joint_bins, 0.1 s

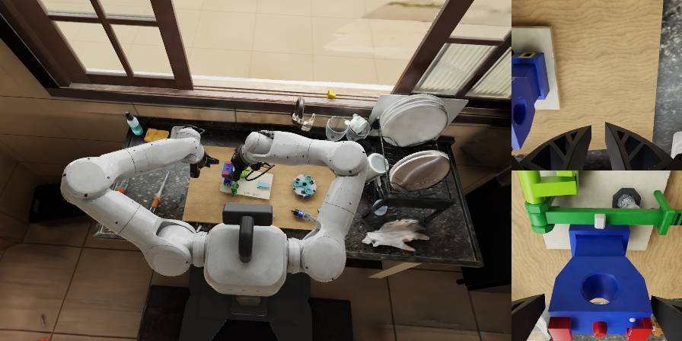R joints 19 -69 -30 -98 -89 -34 -16, 396 107 132, 6 50 -86, -99 12 0, 78. L joints 123 40 -120 -122 17 -32 -44, 395 207 160, 28 -5 -96, 11 99 -2, 20. Camera -178 -25 1209, 47 2 -88, 6 -100 1

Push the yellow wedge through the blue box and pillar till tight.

133 132 129 125 129 125 125 220 128 128 128 128 128 128 128 56
